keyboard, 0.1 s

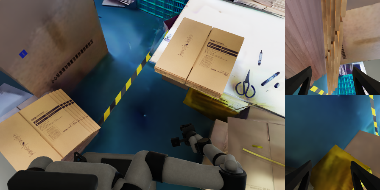R 204 1073 298, -22 82 53, -30 -58 76, 57. L -412 1131 171, -57 7 82, 16 -97 20, 59. Camera 1415, -3 90 44, 100 3 0

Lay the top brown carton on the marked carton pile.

-
